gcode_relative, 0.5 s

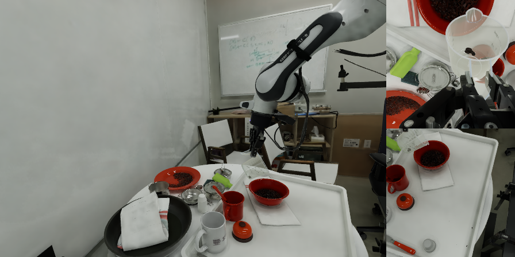R 605 -142 244, 18 12 -98, -51 86 1, 24. Camera 399 563 539, 55 -80 -25, -83 -55 -7

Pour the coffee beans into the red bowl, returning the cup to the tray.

G91 G1 X2.2 Y-3.9 Z-0.8 A0.5 B-1.1 C1.2 S0.0
